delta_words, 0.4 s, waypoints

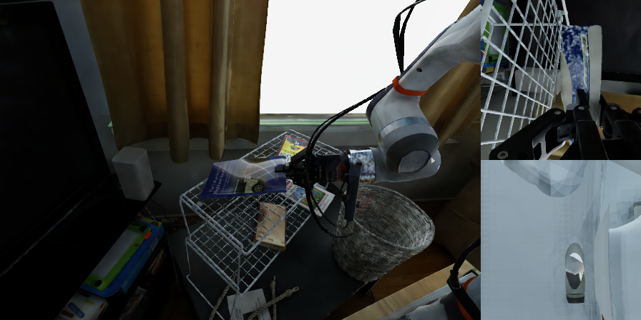R 127 394 467, -96 26 13, -26 -96 3, 12. Camera 869, 4 61 79, 100 -6 0

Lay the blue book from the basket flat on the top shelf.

R down 9 near 3 tipleft 2 close 12
